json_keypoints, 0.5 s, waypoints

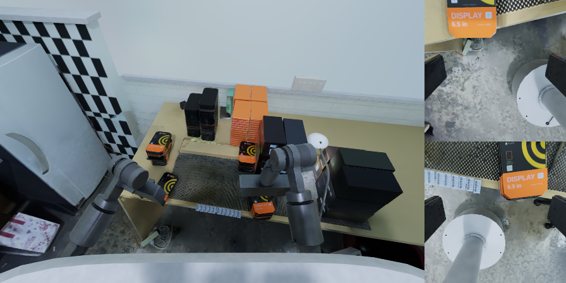R 437 -167 190, 17 0 -99, 0 -100 0, 94. L 467 252 130, 17 -7 -98, -37 -93 0, 94. Base. Camera 61 1 911, 69 0 -73, 0 -100 0
{"right": {"points": [417.1, -167.1, 308.4, 436.6, -110.2, 190.0, 437.1, -224.0, 190.1]}, "left": {"points": [446.5, 259.9, 248.0, 445.7, 198.9, 130.1, 488.4, 304.4, 130.1]}, "base": [0.0, 0.0, 0.000]}

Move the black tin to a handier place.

{"right": {"points": [417.1, -167.1, 308.3, 436.5, -110.2, 189.9, 437.0, -224.1, 190.0]}, "left": {"points": [446.6, 259.9, 248.2, 445.9, 198.9, 130.2, 488.6, 304.4, 130.3]}, "base": [25.6, -2.0, 0.000]}
